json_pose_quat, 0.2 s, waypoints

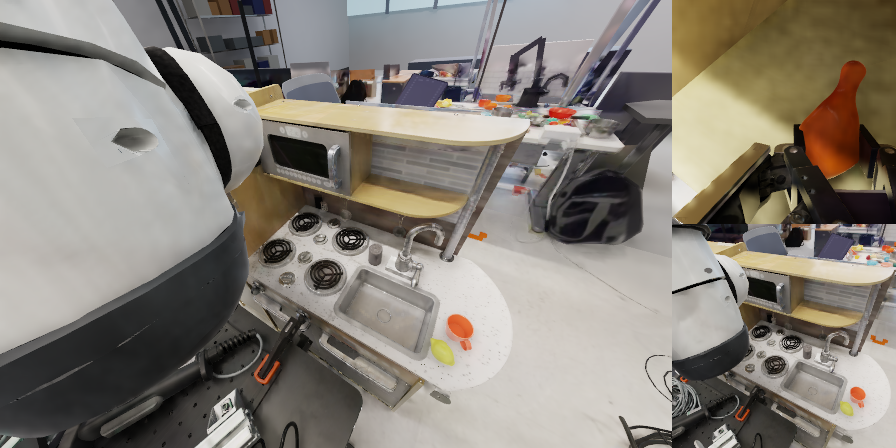R 508 375 215, 66 45 -60, 60 -80 6, 41. Camera 291 -296 574, 58 44 -68, 55 -83 -7
{"arm": {"position": [0.508, 0.375, 0.215], "rotation": [0.116, -0.845, -0.294, -0.431], "gripper": 0.041}}

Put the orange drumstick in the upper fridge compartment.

{"arm": {"position": [0.510, 0.379, 0.205], "rotation": [0.117, -0.851, -0.279, -0.429], "gripper": 0.001}}
